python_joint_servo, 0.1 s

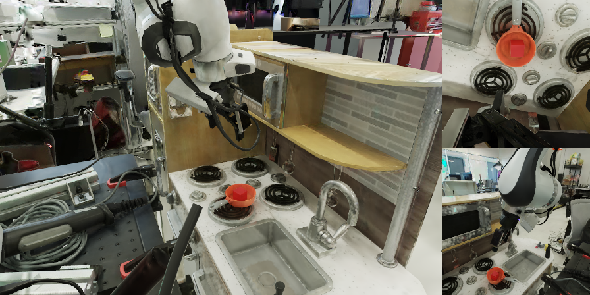R joints 9 26 11 -133 23 175 -30, 552 192 237, 24 20 -95, -44 89 8, 88. Camera 295 -485 534, 31 85 -42, 94 -34 0
arm.servo_j([0.164, 0.450, 0.186, -2.318, 0.405, 3.050, -0.522])
arm.gripper.move(0.088)

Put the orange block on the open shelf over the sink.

arm.servo_j([0.186, 0.705, 0.191, -2.200, 0.445, 3.265, -0.526])
